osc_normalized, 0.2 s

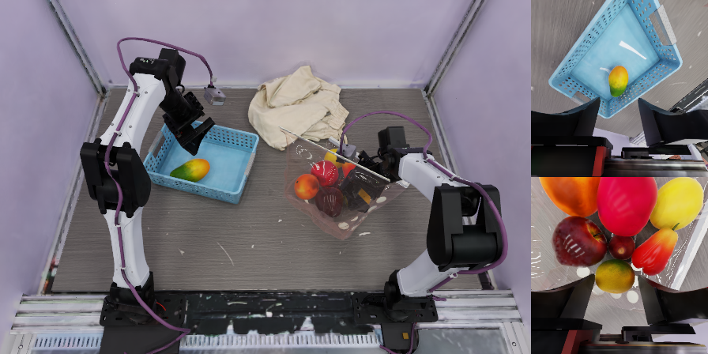R 299 -251 51, 25 43 -87, 83 -56 -4, 88. L 408 213 163, 9 -32 -94, -85 -53 9, 79. Camera -181 16 943, 52 -1 -86, -1 -100 0

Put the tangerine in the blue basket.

[0.000, -0.002, 0.002, 0.000, 0.000, 0.000, -0.99, -0.003, -0.002, 0.004, 0.000, 0.000, 0.000, -0.77]
